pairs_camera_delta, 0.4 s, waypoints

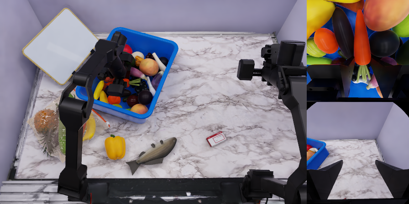R 355 -120 836, 3 -36 93, 100 4 -2, 86. L -115 -80 1067, 21 42 88, 20 -90 39, 32. Camera 948, 0 -49 -87

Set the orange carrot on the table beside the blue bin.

R: position x=+0 y=+0 z=+0 | L: position x=+6 y=-14 z=-32 rotation rx=+2.3 ry=+2.0 rz=+4.9 grip=-32
